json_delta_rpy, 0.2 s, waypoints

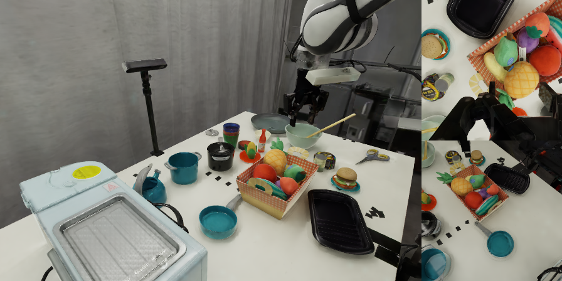R 578 -190 270, -2 -1 -100, 57 82 -2, 61. Camera 355 531 563, 57 -69 -46, -77 -64 1

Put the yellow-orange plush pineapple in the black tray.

{"arm": {"position": {"x": 68.6, "y": -48.0, "z": -36.7}, "rotation": {"roll": 0.2, "pitch": -0.9, "yaw": -8.1}, "grip": 0.68}}
